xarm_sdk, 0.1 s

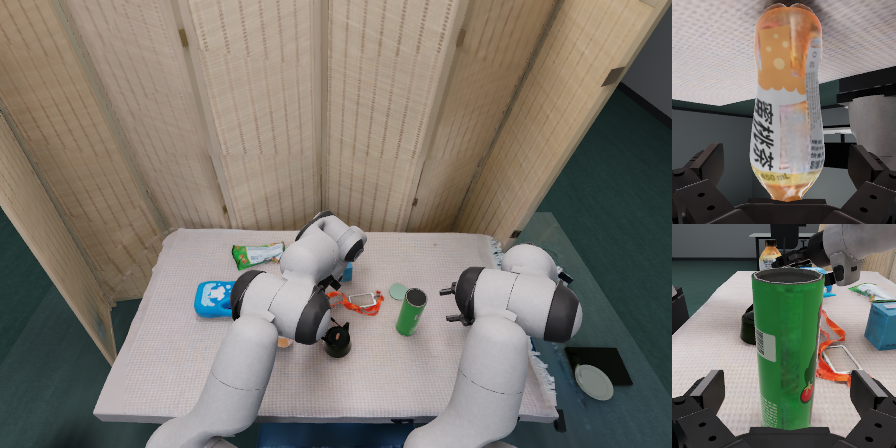R 457 -355 156, -1 97 -26, 100 1 0, 85. L 456 134 143, -66 65 -38, -71 -71 0, 85. Camera -96 21 1134, 68 -2 -73, -1 -100 2
right.set_servo_cartesian([457.4, -354.5, 155.6, -179.9, -75.0, 90.5])
right.set_gripper_position(845)
left.set_servo_cartesian([456.1, 133.6, 143.5, 179.7, 67.8, -45.1])
left.set_gripper_position(848)

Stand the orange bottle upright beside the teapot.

right.set_servo_cartesian([457.6, -354.7, 155.4, -180.0, -75.0, 90.6])
right.set_gripper_position(850)
left.set_servo_cartesian([478.3, 112.3, 169.9, 178.9, 68.1, -45.5])
left.set_gripper_position(847)
